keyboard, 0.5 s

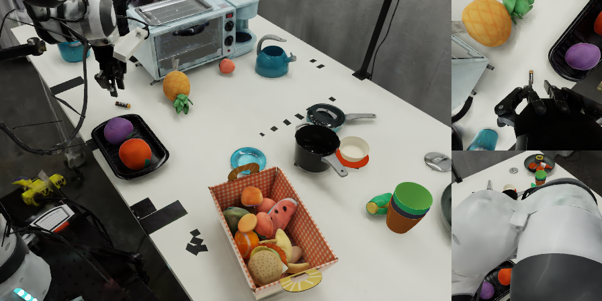R -332 692 939, 2 100 -1, -32 0 -95, 37. Camera 770, 0 71 70, 100 0 0

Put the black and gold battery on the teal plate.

> d1 r1 s1 x1
